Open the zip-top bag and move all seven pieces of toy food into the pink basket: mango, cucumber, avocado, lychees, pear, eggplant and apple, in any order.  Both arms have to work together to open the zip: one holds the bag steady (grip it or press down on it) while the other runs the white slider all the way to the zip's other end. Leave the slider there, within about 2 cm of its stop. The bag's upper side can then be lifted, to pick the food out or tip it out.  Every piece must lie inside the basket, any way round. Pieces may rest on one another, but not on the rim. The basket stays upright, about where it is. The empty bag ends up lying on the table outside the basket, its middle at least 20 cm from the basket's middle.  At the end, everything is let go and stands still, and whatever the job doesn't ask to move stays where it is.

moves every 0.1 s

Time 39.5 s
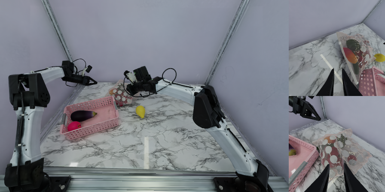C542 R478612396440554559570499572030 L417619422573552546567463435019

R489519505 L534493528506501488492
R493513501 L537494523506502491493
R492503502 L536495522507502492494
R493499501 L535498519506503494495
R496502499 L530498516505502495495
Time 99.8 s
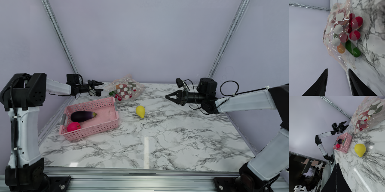C542 R533597357402510517517587546000 L429622415578528556482596478050

L498495499502500498500
L498496499
L498497499
L499497500
L500497500
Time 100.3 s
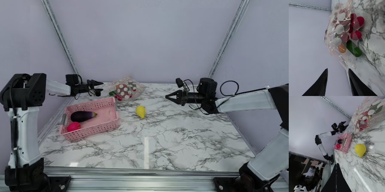C542 R533597357402510517517587546000 L429622415579526556483596480050

L501498500
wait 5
L500500500499498499500
L500501500498496498500
L500505499495491496500
L499506500494486494500
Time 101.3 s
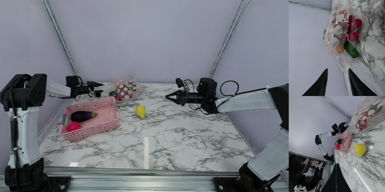C542 R533597357402510517517587546000 L429624414578526557486596476050

L499505502492482492500
L499500505493479491500
L501491510496480491500
L502489512498482492500
L506487519501486492500
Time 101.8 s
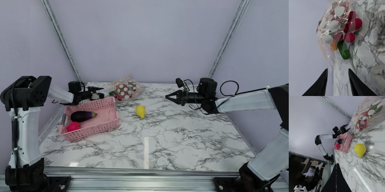C542 R533597357402510517517587546000 L429632412568528568502591459050

L508487524504489492500
L511488528507492492500
L514492531508493492500
L513491529511497496500
L511485524514500500500
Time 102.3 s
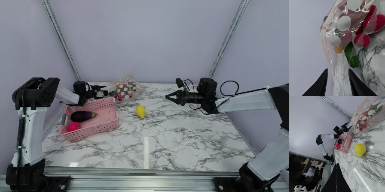C542 R533597357402510517517587546000 L434631418566520572512592463050

L507474518519504507500
L506468515523507511500
L505467511525509515500
L505468508526511517500
L504467506525510516500
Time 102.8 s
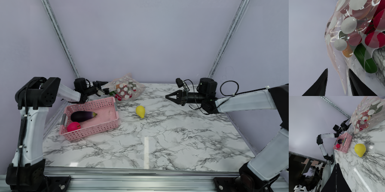C542 R533597357402510517517587546000 L437623421571513569499598483050

L503464505524509514500
L504459502521507510493
L506451500520506507493
L508444498519504504488
L509435497520503502493
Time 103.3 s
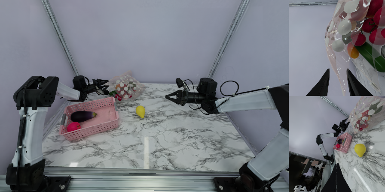C542 R533597357402510517517587546000 L438618420575510565491599496041

L508437498519502501493
L508446497516501501500
L506461499512501501464
L505472499509500501466
L505477500508500501480
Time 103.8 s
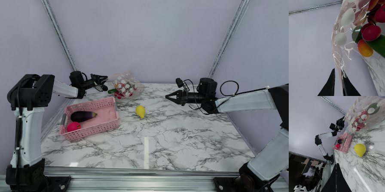C542 R533597357402510517517587546000 L439606420576501565491599509016

L504481500506500501484
L504483500505500501486
L504483500505500501486
L503483501505500501486
L503485501504500501490
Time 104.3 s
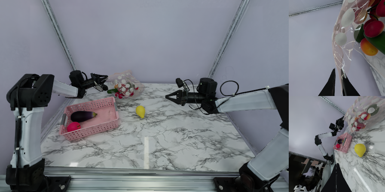C542 R533597357402510517517587546000 L440604420577500564490599512015

L502488501
L499492502
L499495503
L499497503
L499499502
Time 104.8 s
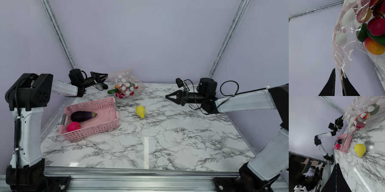C542 R533597357402510517517587546000 L440601420577499564490598514015

hold
L500502500
L499502500
L499502500
L499502500
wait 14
L500497499499500499490
L500492498
L499479496497499497490
